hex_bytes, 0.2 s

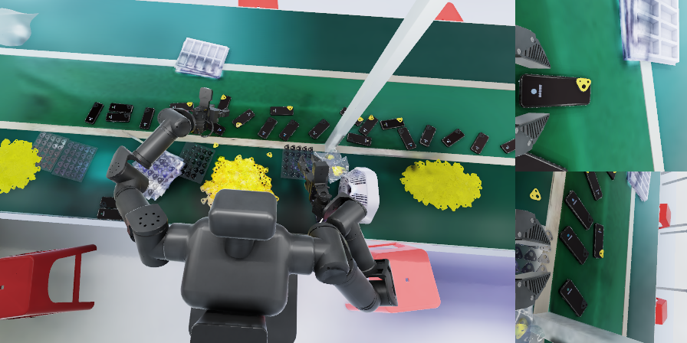R 219 1037 377, -8 56 83, 100 1 9, 34. L -166 1140 663, 18 77 61, 96 0 -28, 57. Camera 1178, 1 96 30, 100 -1 0

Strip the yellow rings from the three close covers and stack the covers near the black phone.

800800800800800800B1A7E280582B800800800777
